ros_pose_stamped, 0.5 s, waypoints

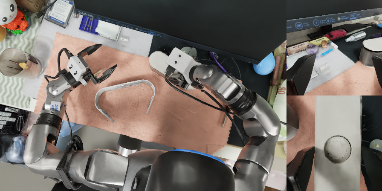R 284 19 80, 15 47 -87, 95 -32 0, 59. L 266 233 128, 76 -63 -12, -64 -77 1, 73. Camera 142 92 765, 6 1 -100, 23 -97 0
right_pose: {position: {x: 0.2839, y: 0.0186, z: 0.0799}, orientation: {x: -0.785, y: -0.564, z: -0.206, w: 0.152}}
right_gripper: {position: 0.0585}
left_pose: {position: {x: 0.2658, y: 0.2334, z: 0.1276}, orientation: {x: 0.704, y: -0.251, z: 0.624, w: 0.228}}
left_gripper: {position: 0.0732}

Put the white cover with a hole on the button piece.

right_pose: {position: {x: 0.2829, y: 0.0183, z: 0.0782}, orientation: {x: -0.785, y: -0.564, z: -0.206, w: 0.151}}
right_gripper: {position: 0.0724}
left_pose: {position: {x: 0.2658, y: 0.2333, z: 0.1277}, orientation: {x: 0.704, y: -0.251, z: 0.624, w: 0.228}}
left_gripper: {position: 0.0737}
